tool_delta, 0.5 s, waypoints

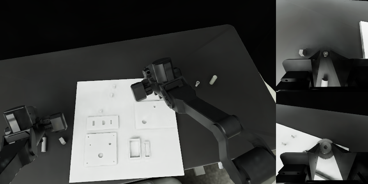R 49 701 406, -30 70 65, 91 0 41, 29. L -352 738 250, -20 77 61, 95 1 31, 27. Camera 758, 0 89 45, 100 0 0

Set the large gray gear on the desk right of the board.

R451599431481500519493 L500497440497492505499
